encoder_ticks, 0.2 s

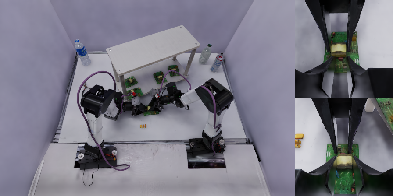R joints 31 107 38 30 -53 -31, 255 -7 34, -1 93 -38, 100 0 -2, 28. L joints -27 119 30 68 62 18, 250 21 25, 0 -98 -18, -100 -1 1, 19. Camera -204 70 941, 50 -7 -86, -10 -99 1
2400,3263,2485,2386,1441,1695,28,1739,3401,2385,2821,2757,2253,19

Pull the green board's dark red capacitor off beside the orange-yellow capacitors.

2401,3265,2488,2386,1441,1697,12,1731,3400,2387,2821,2747,2246,18
